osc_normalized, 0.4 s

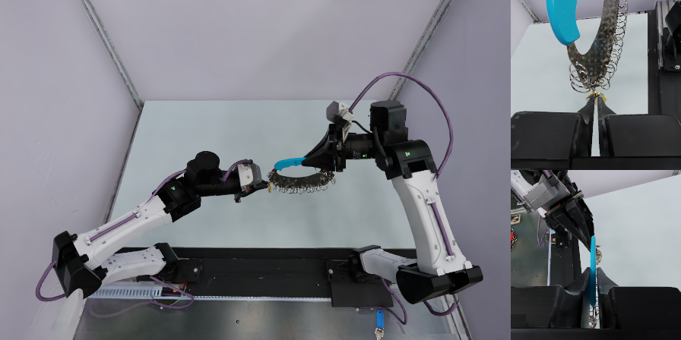R 192 -106 393, 11 96 -24, 98 -15 -15, 7. L 183 -1 284, 24 -94 -25, -96 -18 -22, 3. Camera -184 8 967, 52 2 -86, 1 -100 -1

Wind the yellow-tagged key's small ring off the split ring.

[0.005, -0.004, 0.001, 0.000, 0.000, 0.000, 1.00, 0.004, 0.021, 0.019, -0.090, 0.078, -0.123, 1.00]
